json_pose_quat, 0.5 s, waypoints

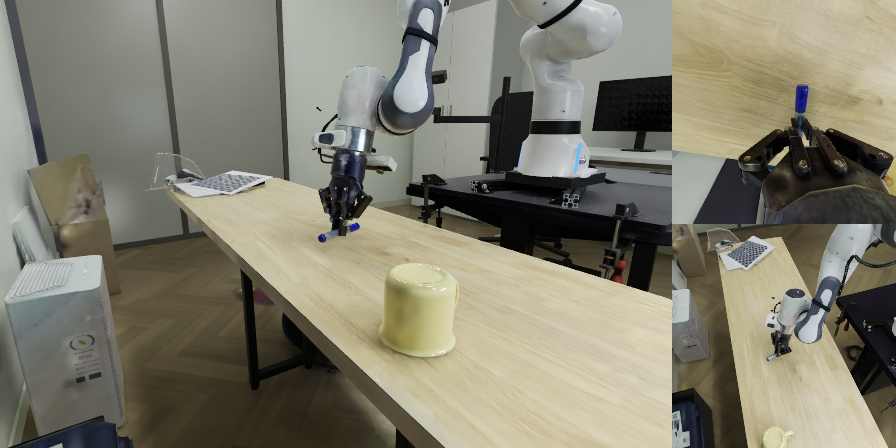R 579 -150 38, 23 6 -97, -24 97 1, 17. Camera 1060 501 266, -57 -78 -26, -81 59 0
{"arm": {"position": [0.579, -0.150, 0.038], "rotation": [0.121, -0.121, 0.985, 0.018], "gripper": 0.017}}

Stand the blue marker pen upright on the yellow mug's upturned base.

{"arm": {"position": [0.611, -0.068, 0.095], "rotation": [-0.049, 0.098, 0.994, 0.003], "gripper": 0.000}}
